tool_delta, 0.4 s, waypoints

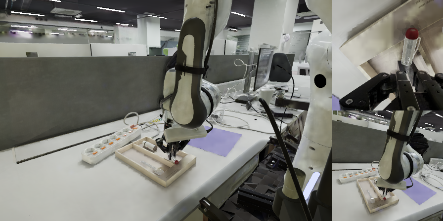R 22 380 596, -4 99 15, -96 0 -28, 13. Camera 407, 0 31 95, 100 0 0

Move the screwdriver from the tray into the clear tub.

R487497439499501502487
